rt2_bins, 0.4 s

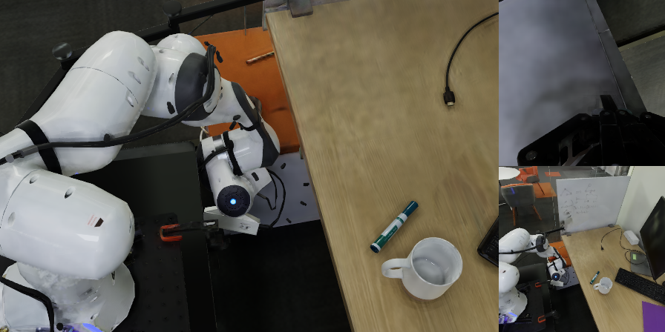R 398 -286 -316, 56 -7 -82, 31 94 14, 0. Camera -329 -210 1121, 47 -7 -88, -16 -99 0

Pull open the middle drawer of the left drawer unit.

0 132 133 128 128 128 128 254
